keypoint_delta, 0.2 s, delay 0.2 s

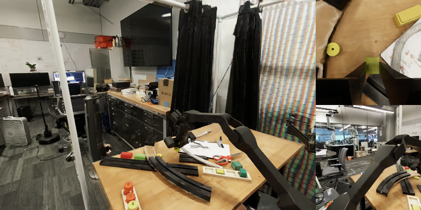R 110 467 817, -19 92 36, 89 0 46, 22. Camera 519, 0 24 97, 100 1 0

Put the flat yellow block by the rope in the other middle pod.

R502494497504499503496499499
